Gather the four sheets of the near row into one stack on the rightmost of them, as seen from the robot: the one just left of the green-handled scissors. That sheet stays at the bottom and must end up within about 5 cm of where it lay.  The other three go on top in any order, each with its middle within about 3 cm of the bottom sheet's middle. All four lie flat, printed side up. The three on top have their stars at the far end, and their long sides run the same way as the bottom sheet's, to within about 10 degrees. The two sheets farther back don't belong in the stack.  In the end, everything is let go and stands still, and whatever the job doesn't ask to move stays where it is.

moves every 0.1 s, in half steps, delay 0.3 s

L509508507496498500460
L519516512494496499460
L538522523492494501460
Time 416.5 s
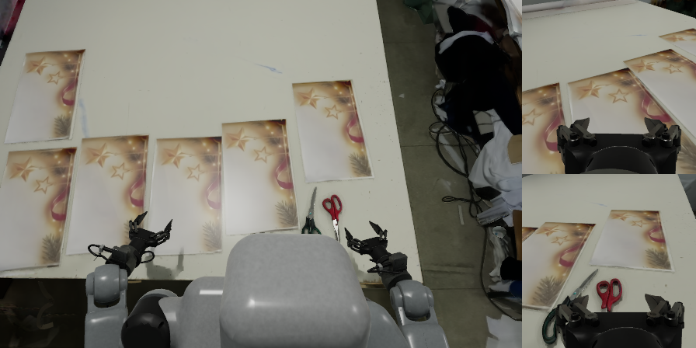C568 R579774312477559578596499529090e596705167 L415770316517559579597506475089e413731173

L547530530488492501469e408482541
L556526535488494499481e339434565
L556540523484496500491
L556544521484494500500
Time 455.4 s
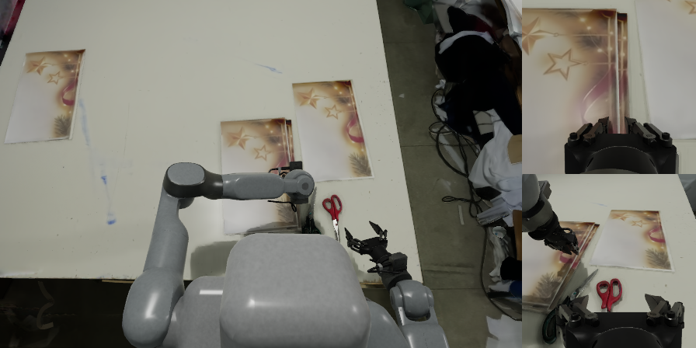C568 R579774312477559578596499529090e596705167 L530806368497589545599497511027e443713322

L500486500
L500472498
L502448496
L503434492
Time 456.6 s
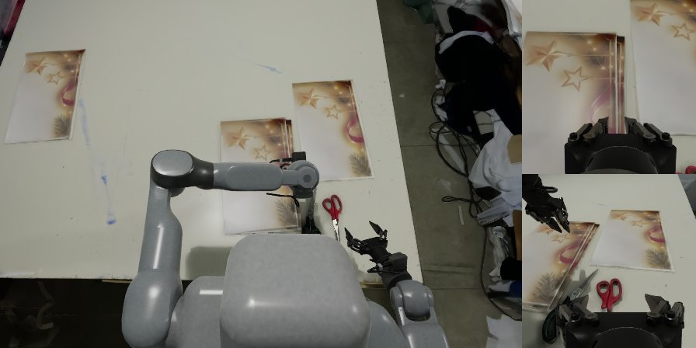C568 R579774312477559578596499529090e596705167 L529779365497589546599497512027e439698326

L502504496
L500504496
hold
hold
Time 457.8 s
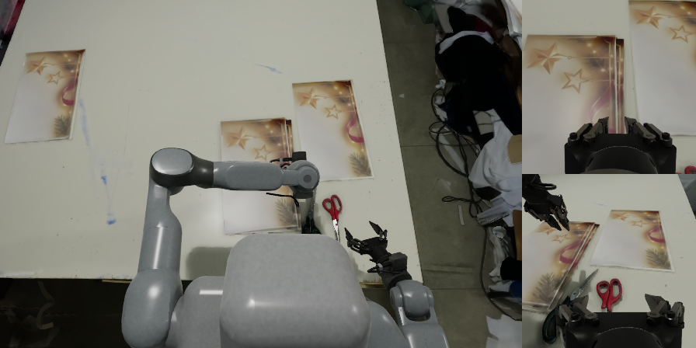C568 R579774312477559578596499529090e596705167 L529779364497589546599497511027e439696326

hold
hold
hold
hold
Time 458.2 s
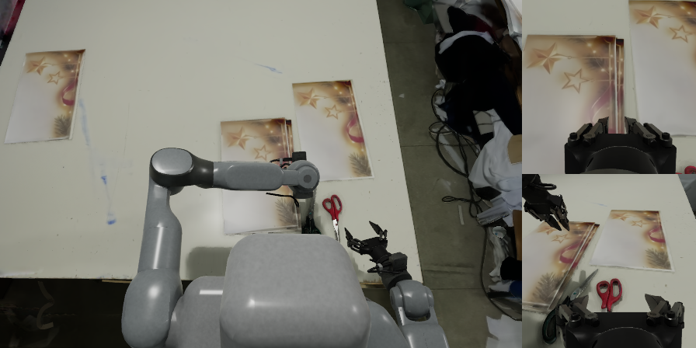C568 R579774312477559578596499529090e596705167 L529779364497589546599497511027e439696326

done
